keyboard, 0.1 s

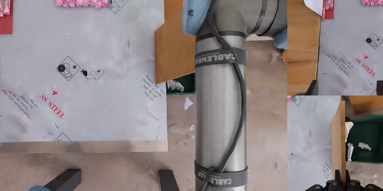R 152 562 249, -31 95 -1, 95 31 1, 8. L -582 444 -72, -1 88 47, 100 0 2, 88. Camera 1320, -3 100 7, 100 3 0

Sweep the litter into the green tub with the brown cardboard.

R> d6 r1 w1 x8
